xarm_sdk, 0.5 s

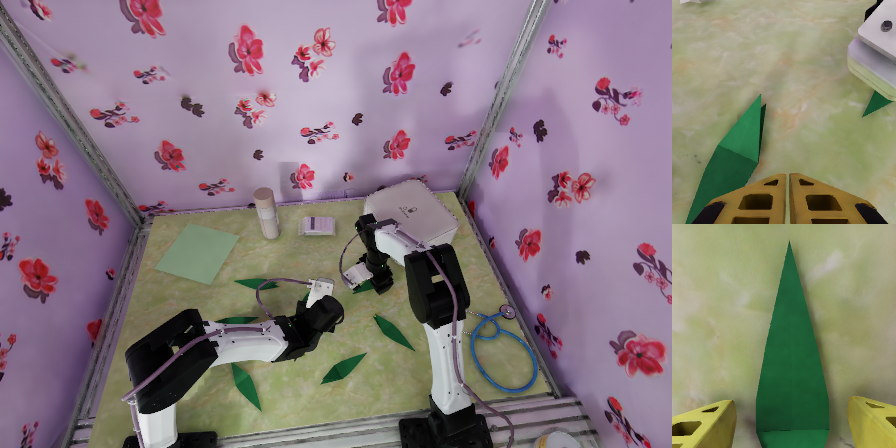R 403 -196 13, 2 0 -100, 89 46 1, 54. L 319 -43 68, 78 -21 -59, -27 -96 -2, 0. Camera -104 -51 902, 64 -4 -77, -6 -100 0
right.set_servo_cartesian([402.9, -195.6, 12.6, 179.3, 0.6, 117.3])
right.set_gripper_position(496)
left.set_servo_cartesian([318.8, -43.5, 68.2, -178.4, -54.1, -17.2])
left.set_gripper_position(0)

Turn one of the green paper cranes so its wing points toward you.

right.set_servo_cartesian([402.5, -195.8, 11.5, 179.3, 0.6, 117.6])
right.set_gripper_position(387)
